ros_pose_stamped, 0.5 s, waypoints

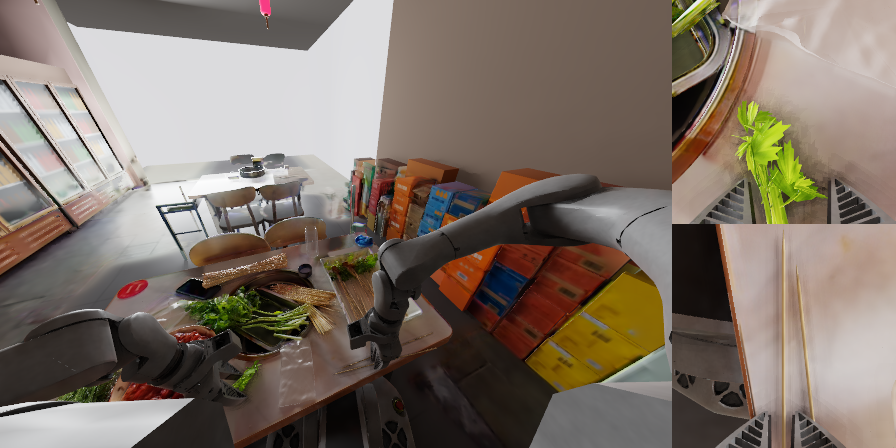R 149 -105 17, 0 0 -100, 98 18 0, 14. L 98 282 22, 15 -23 -96, -84 -55 0, 49. Base. Camera -120 26 664, 86 -3 -51, -3 -100 0
right_pose: {position: {x: 0.1489, y: -0.1050, z: 0.0165}, orientation: {x: 0.640, y: 0.769, z: -0.001, w: 0.001}}
right_gripper: {position: 0.0135}
left_pose: {position: {x: 0.0978, y: 0.2821, z: 0.0217}, orientation: {x: 0.872, y: -0.470, z: 0.122, w: 0.068}}
left_gripper: {position: 0.0493}
base: {forward: 0.0000, left: 0.0000, turn_left: 0.000}

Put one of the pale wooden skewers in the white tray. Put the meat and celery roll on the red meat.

right_pose: {position: {x: 0.1504, y: -0.1049, z: 0.0169}, orientation: {x: 0.640, y: 0.768, z: -0.006, w: 0.001}}
right_gripper: {position: 0.0149}
left_pose: {position: {x: 0.0978, y: 0.2835, z: 0.0217}, orientation: {x: 0.872, y: -0.470, z: 0.122, w: 0.068}}
left_gripper: {position: 0.0505}
base: {forward: -0.0001, left: 0.0000, turn_left: 0.001}
